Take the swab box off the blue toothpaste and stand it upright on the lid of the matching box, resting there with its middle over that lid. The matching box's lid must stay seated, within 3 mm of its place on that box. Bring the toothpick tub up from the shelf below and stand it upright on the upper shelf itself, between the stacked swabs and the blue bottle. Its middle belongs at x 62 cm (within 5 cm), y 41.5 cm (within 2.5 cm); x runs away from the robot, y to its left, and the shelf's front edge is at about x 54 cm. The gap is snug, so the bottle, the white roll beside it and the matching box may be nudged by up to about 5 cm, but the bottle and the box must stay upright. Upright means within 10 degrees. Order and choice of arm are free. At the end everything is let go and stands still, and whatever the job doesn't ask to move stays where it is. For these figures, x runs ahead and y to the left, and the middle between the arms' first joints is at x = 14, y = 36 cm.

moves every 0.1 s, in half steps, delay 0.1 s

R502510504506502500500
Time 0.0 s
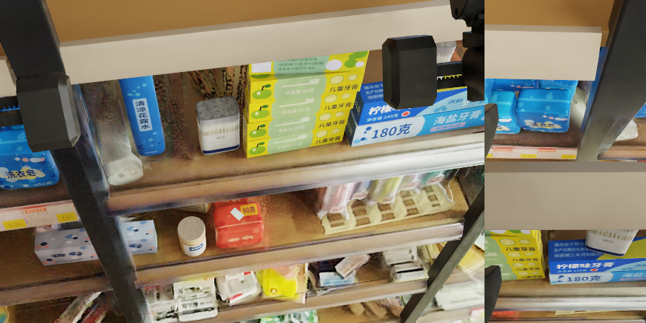C557 R551617357489565575599500515087 L437614340487564576599500516085

R503520508510504501500
R507536517518508499500
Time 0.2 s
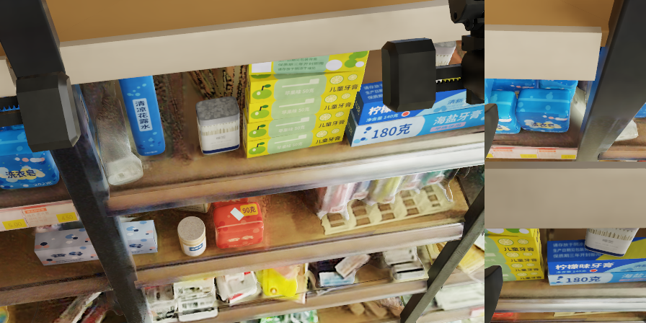C557 R551618358489564576599500514086 L437614340487564576599500516085

R510542521526512500500
R512556527532514502500
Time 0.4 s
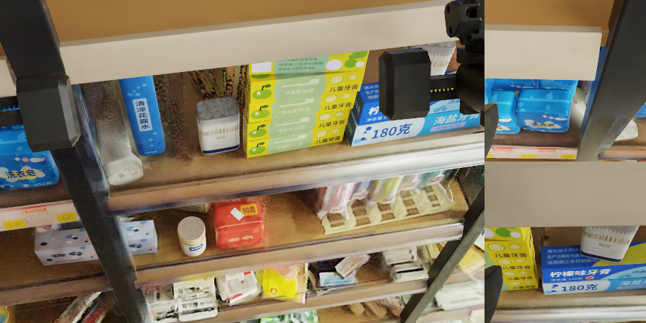C557 R552622359492558581599498511086 L437614340487564576599500516085

R514562529534514503500
R514562529536516501500
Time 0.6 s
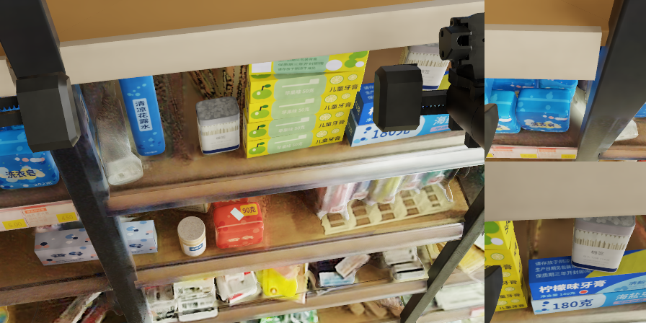C557 R553628362496549587600498506086 L437614340487564576599500516085

R514560529536516501500
R512554525532514500500
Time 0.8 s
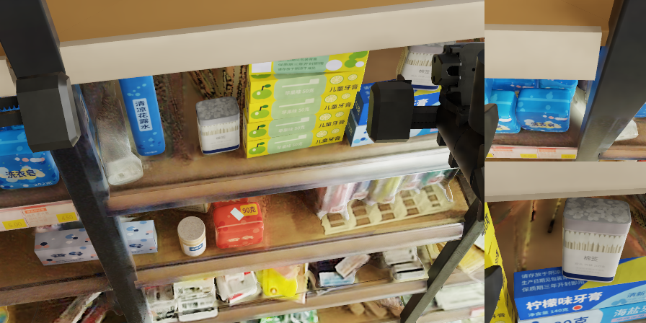C557 R554635365501538593600497500086 L437614340487564576599500516085

R510546521528512502500
R509532515520510502500
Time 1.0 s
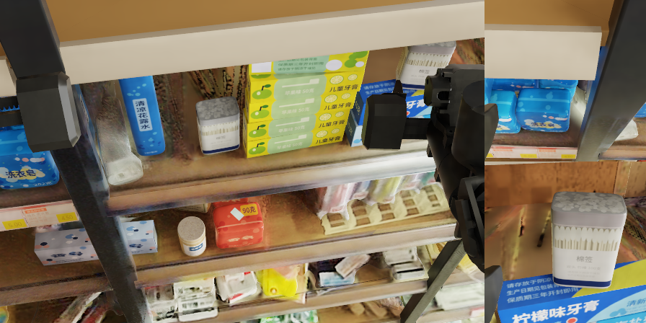C557 R556640367505527596600498496086 L437614340487564576599500516085

R507522511512506501500
R502510504506502500500
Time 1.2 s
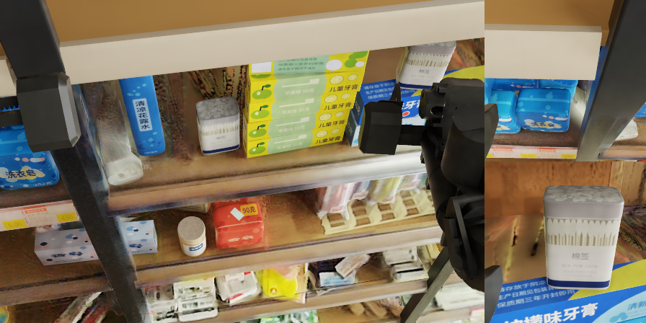C557 R556643368507521597600499493086 L437614340487564576599500516085

hold
hold
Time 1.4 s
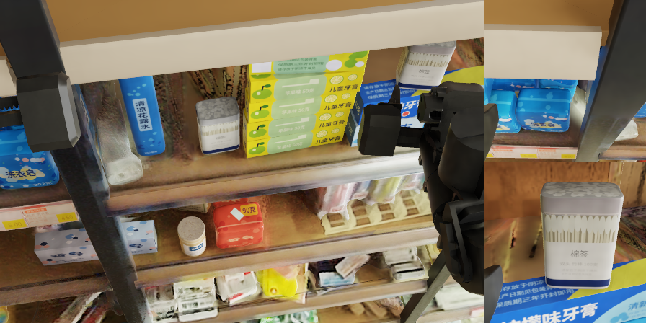C557 R557644369508520598600499492086 L437614340487564576599500516085

hold
hold
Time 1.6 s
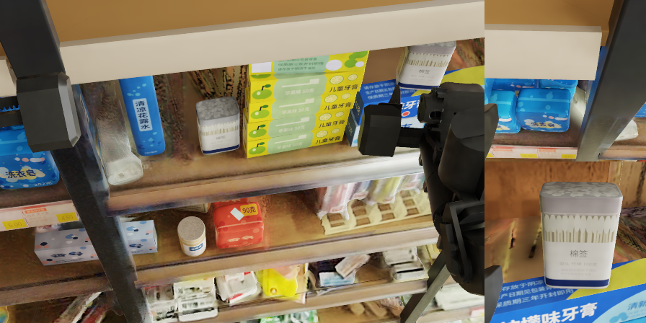C557 R557644369508520598600499492086 L437614340487564576599500516085

hold
R501508516500500498496
R502518532
R502522548500500500491
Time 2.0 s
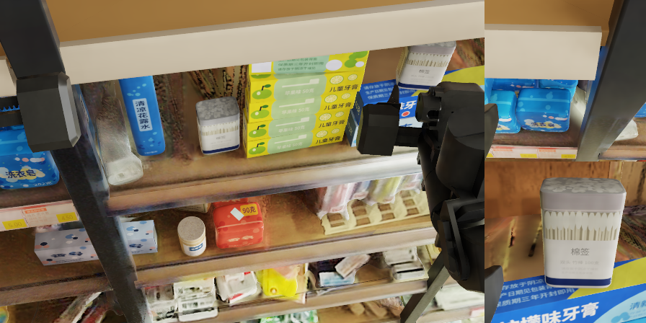C557 R557646371508520598600499492082 L437614340487564576599500516085

R502526556
R504522558
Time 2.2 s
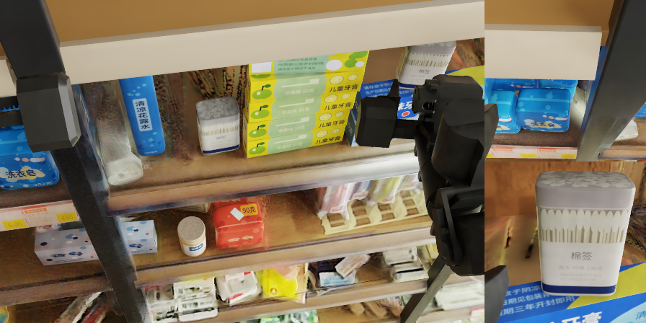C557 R557648376508520598600499492076 L437614340487564576599500516085

R506514557
R503508546
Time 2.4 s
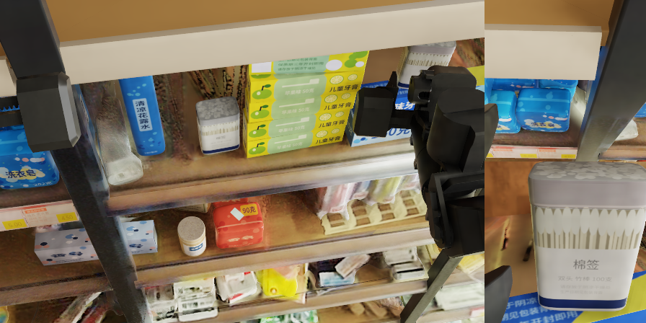C557 R557651381508520598600499492076 L437614340487564576599500516085

R501506538
R500504520
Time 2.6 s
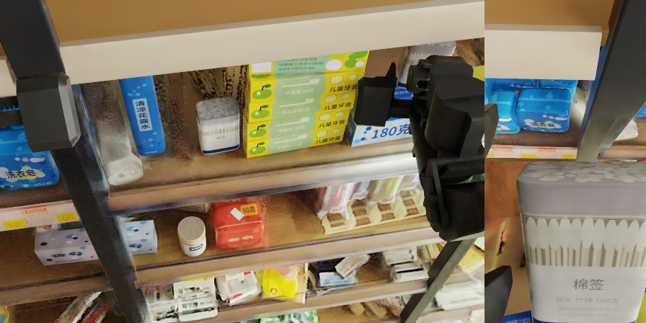C557 R558652386508520598600499492076 L437614340487564576599500516085

R501500508
hold
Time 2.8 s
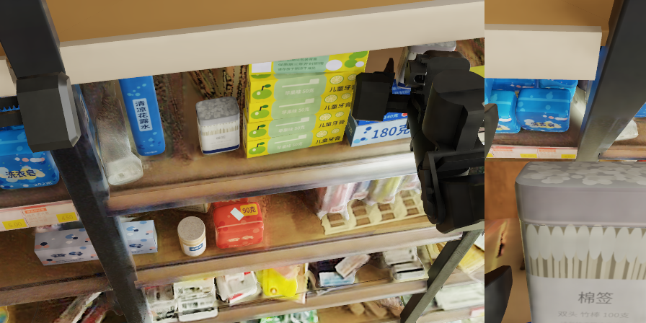C557 R558652387508520598600499492076 L437614340487564576599500516085

hold
R500498500502500500472
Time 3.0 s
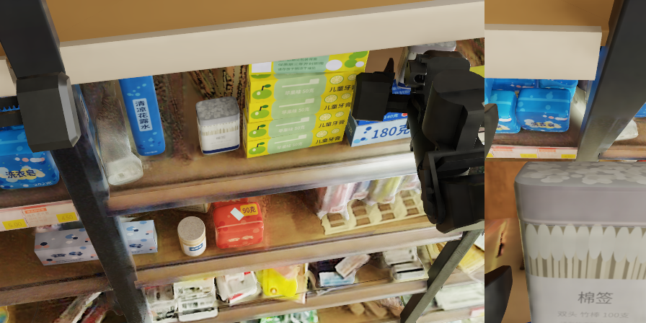C557 R558652387508521598600499492076 L437614340487564576599500516085

R500498500502500500472
R502498500500500500486
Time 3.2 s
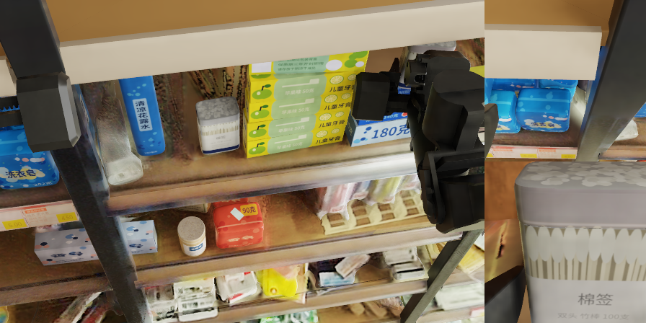C557 R558652388508520598600499492058 L437614340487564576599500516085

R500502500500500500495
R500502500500500500495
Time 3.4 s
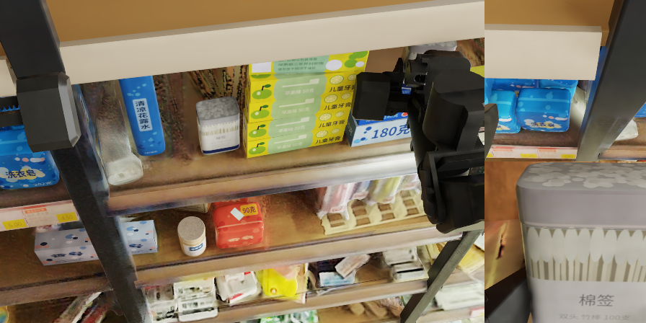C557 R558652388508520598600499492053 L437614340487564576599500516085

R500502498500500500495
R497492482500500500505
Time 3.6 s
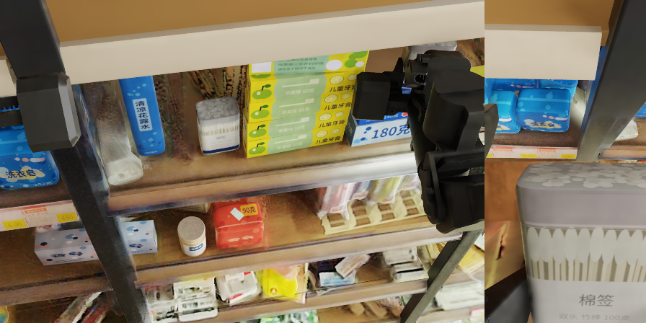C557 R558652388508520598600499492054 L437614340487564576599500516085

R494484467
R487486437
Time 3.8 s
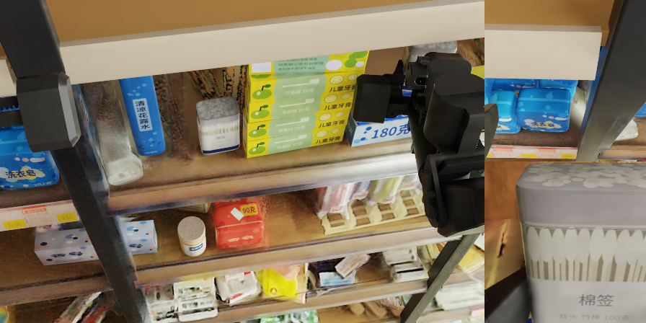C557 R557651385508520598600499492054 L437614340487564576599500516085

R480492414
R453502408500492500500
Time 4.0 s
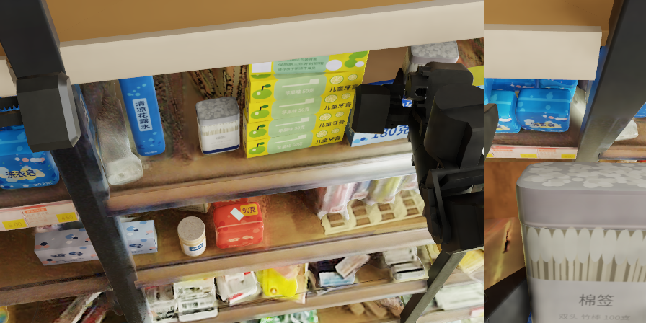C557 R556650378508520598600498492054 L437614340487564576599500516085

R422502414500482500500
R397506428500474500500
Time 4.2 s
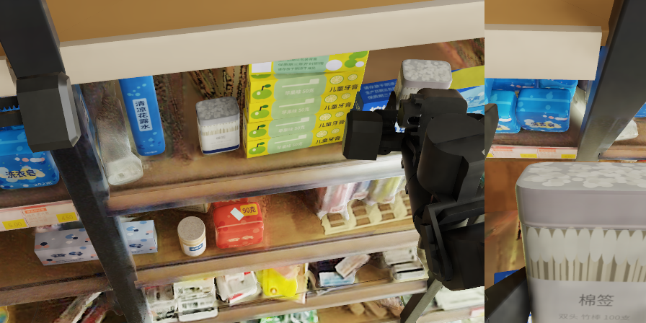C557 R550650369505520598600498496054 L437614340487564576599500516085

R386512441502468500500
R393510454502470502500
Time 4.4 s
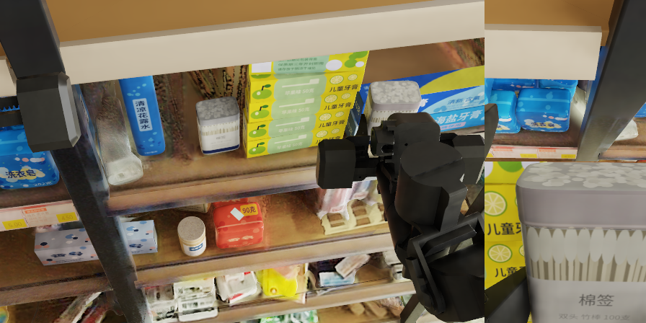C557 R540651362495520598600497506054 L437614340487564576599500516085

R407510461500474502500
R432506471500482500500
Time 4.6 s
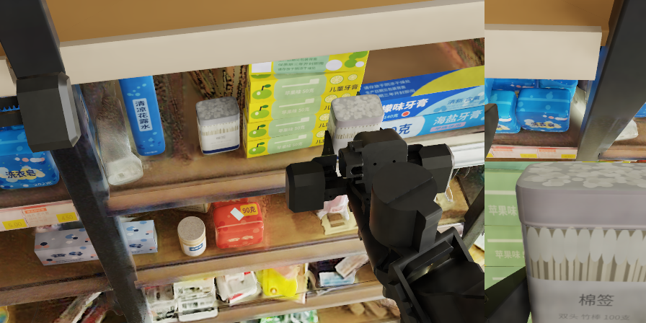C557 R529652358484520597599498517054 L437614340487564576599500516085

R451504480502488500500
R477500492
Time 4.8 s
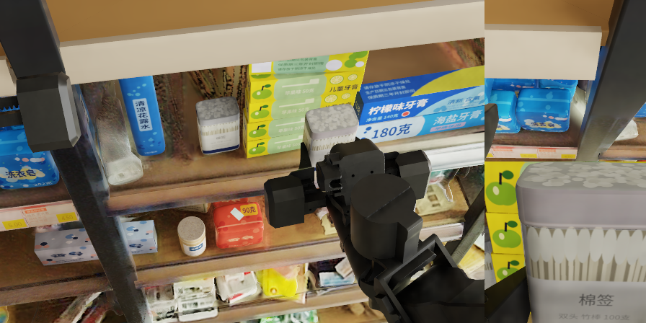C557 R523653355479520596597498522054 L437614340487564576599500516085

R492498499
hold
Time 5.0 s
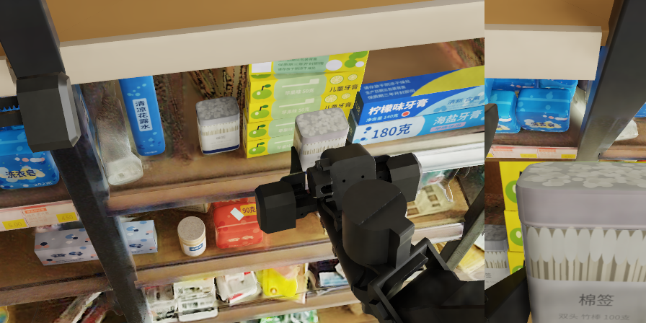C557 R520653354477519595597498524054 L437614340487564576599500516085

hold
hold
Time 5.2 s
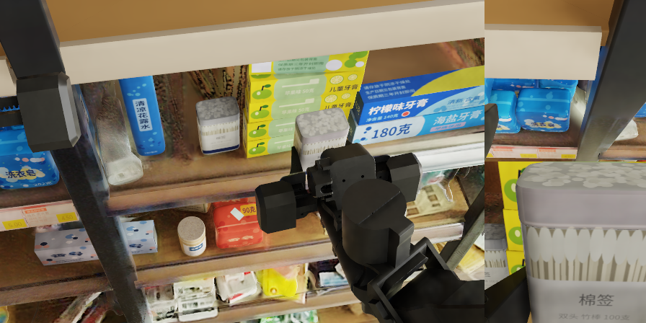C557 R521653355477520595597498524054 L437614340487564576599500516085

R500496500
hold
hold
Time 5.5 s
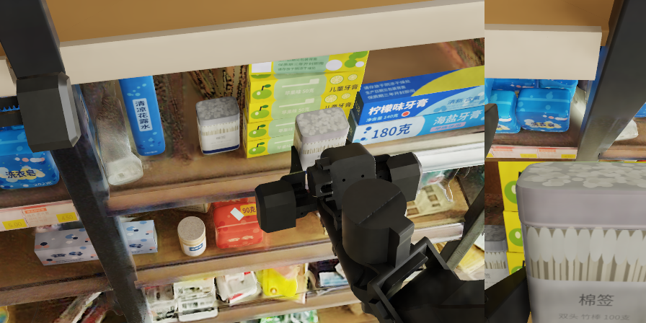C557 R521653355477519595597498524054 L437614340487564576599500516085

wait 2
R480500504500496500500
R457498507500492500500
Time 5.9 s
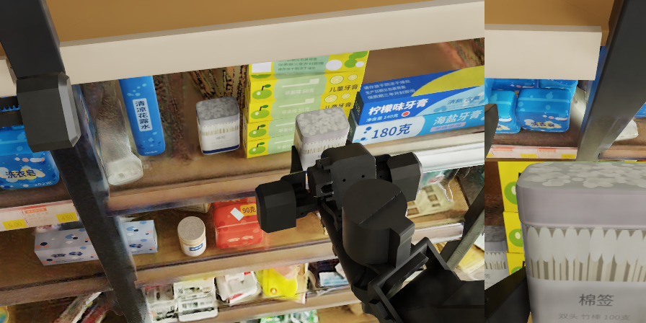C557 R520653355477519595597498524054 L437614340487564576599500516085

R423494512500486500500
R402494517500484500500
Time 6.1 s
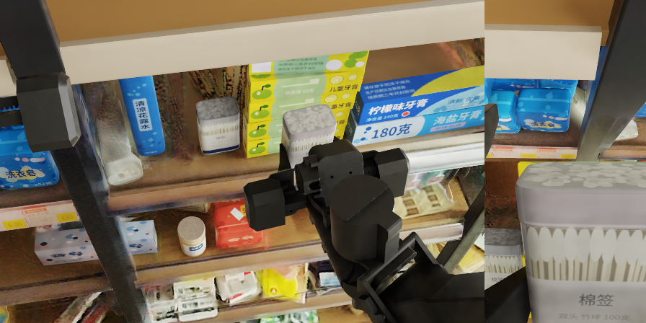C557 R515653356474519595596498527054 L437614340487564576599500516085

R396496524498484500500
R397498532498482500500
